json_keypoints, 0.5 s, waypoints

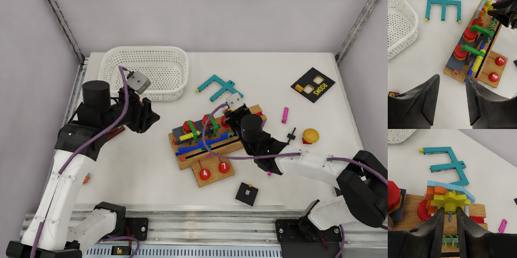R 348 -82 159, 93 26 -25, 34 -87 36, 19. L 259 175 294, 65 -63 -42, -67 -74 7, 37. Camera -182 46 958, 50 1 -86, 1 -100 -1
{"right": {"points": [236.3, -113.2, 188.4, 341.7, -65.2, 151.5, 354.9, -99.2, 165.5]}, "left": {"points": [180.5, 250.5, 344.7, 239.6, 153.7, 296.1, 278.1, 196.1, 292.3]}}

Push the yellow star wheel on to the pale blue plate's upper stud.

{"right": {"points": [234.2, -113.5, 188.8, 337.1, -58.9, 149.3, 355.4, -106.1, 168.7]}, "left": {"points": [180.6, 250.5, 344.8, 239.5, 153.6, 296.2, 278.2, 196.2, 292.3]}}
